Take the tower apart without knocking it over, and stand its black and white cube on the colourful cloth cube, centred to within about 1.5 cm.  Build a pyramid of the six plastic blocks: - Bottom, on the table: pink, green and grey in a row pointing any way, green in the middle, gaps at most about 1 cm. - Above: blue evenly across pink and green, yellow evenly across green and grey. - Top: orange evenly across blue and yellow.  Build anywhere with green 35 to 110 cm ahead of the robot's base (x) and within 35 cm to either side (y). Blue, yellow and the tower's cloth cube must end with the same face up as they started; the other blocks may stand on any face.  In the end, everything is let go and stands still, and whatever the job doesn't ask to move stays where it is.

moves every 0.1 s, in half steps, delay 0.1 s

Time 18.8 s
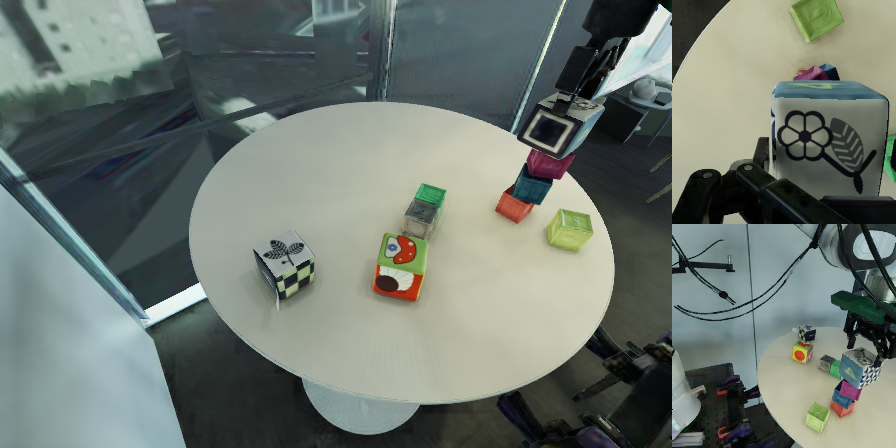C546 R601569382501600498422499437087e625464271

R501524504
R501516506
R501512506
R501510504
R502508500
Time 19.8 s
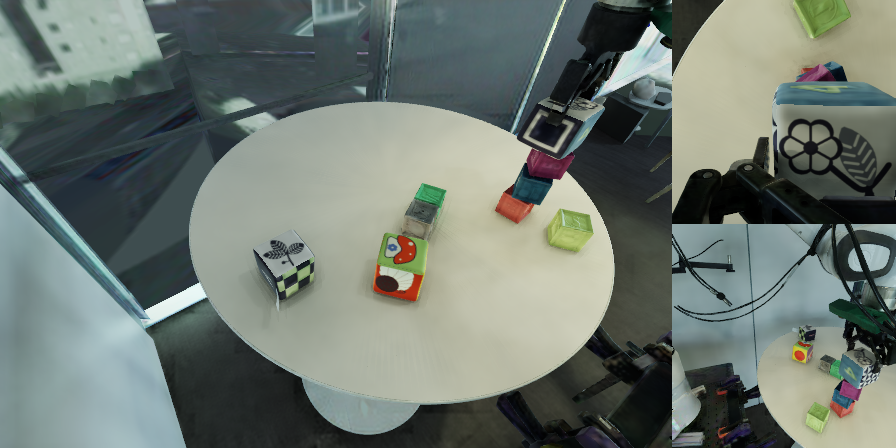C546 R602573383500600500422500438087e625464272

R500498500500500500460
R500496500500500500460
R500496500500500500460
R500496498498500500460
R500488498498500500460
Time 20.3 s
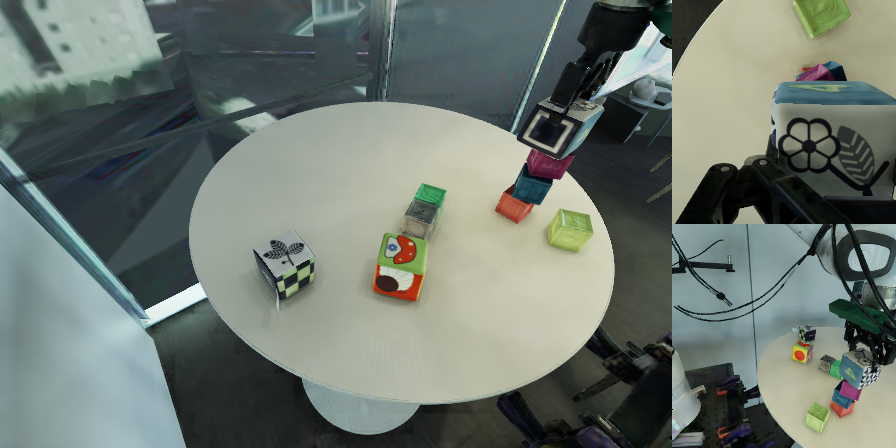C546 R601573383500600500422500438073e625464272

R500480498498500500460
R481464486498506500460
R463448474498514500490
R425448447498530500490
R396454424497542497490
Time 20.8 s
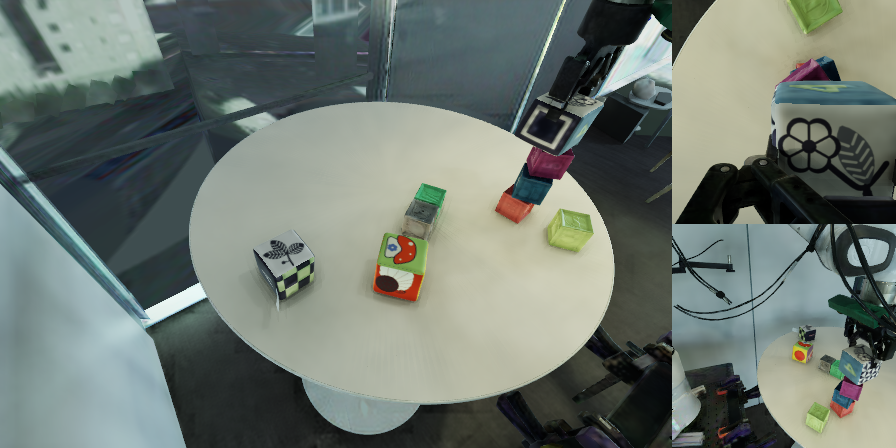C546 R600570382499600501421500439073e625464271

R373472405497552495490
R366492391497556493490
R369510388498558491490
R376518390498560491490
R381526395500560492490
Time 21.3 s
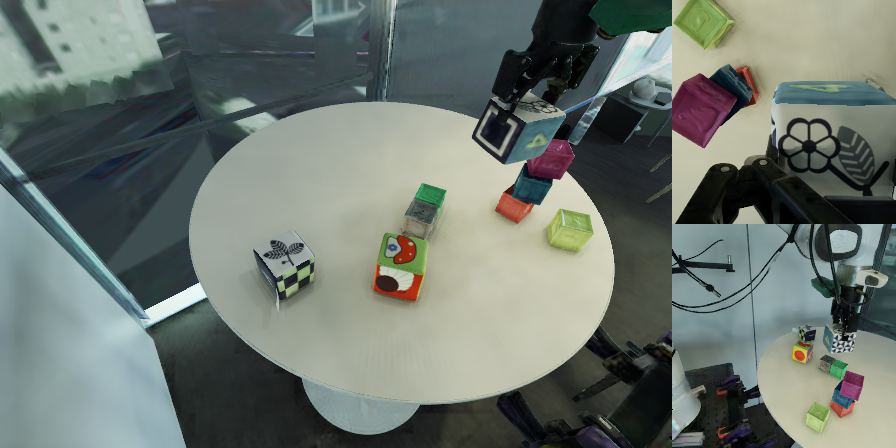C546 R571566366497600499405497468073e625462263

R382532401502560492490
R381542407504560493490
R380548411504560493490
R381564417503558495490
R381580423503558495490
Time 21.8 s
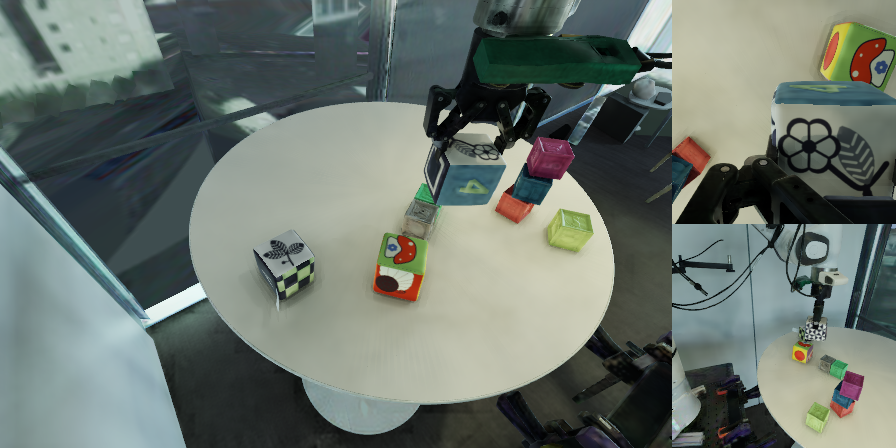C546 R545571346498600499400498503073e620462261

R408584443501546494490
R431582461501536494490
R461568483501524494490
R478554497501518496490
R489532506501512496490
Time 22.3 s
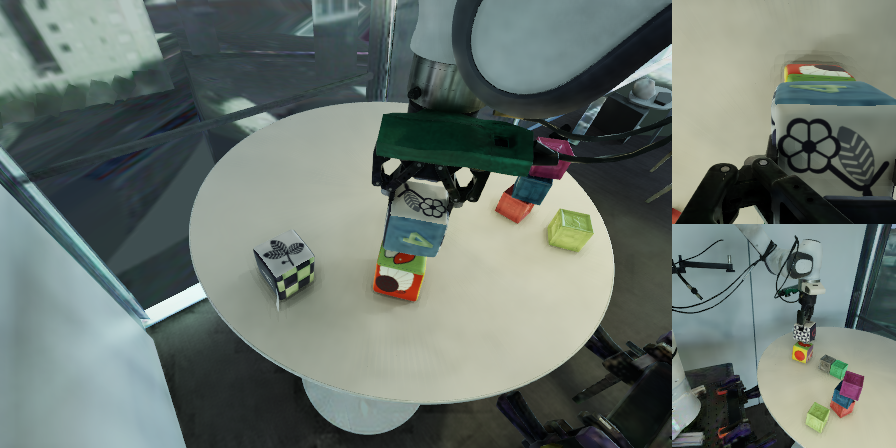C546 R530583335499600499403499524073e612465263

R492518507502508498490
R493508505502506498490
R493504505
R495506503
R496506501
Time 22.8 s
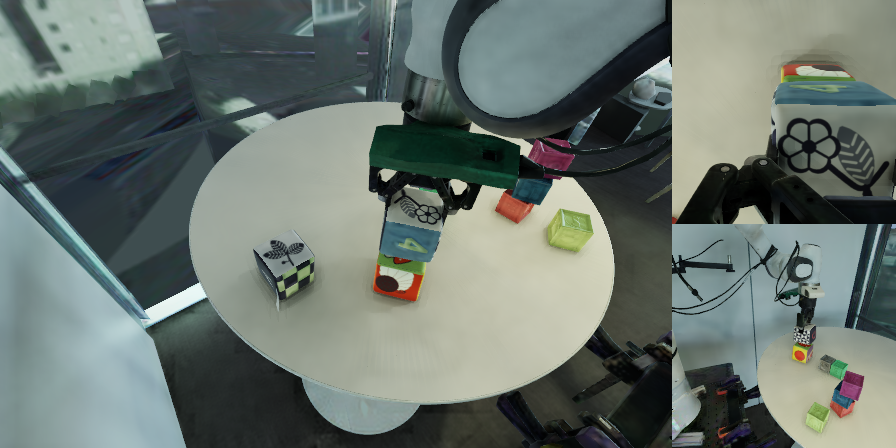C546 R529587336499600500404499528073e610466264

R496506501
R495504503
R497504505
R499502506
R501500506
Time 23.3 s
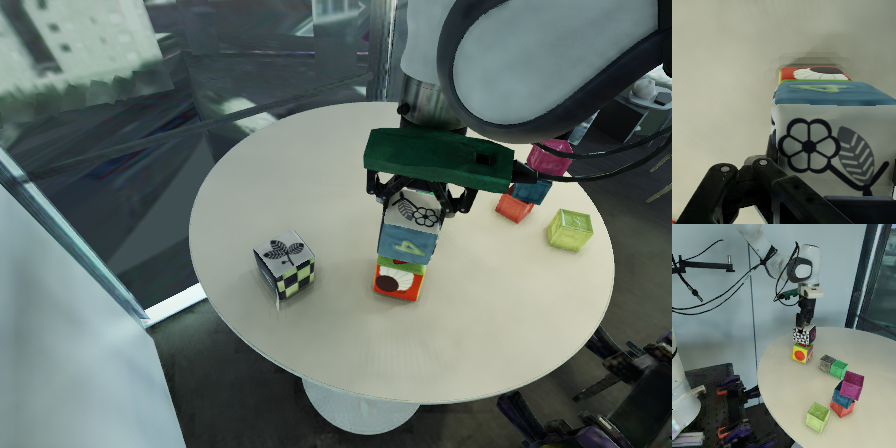C546 R529588335500600500404500530073e609466264

R503498505
R503498503
hold
hold
hold
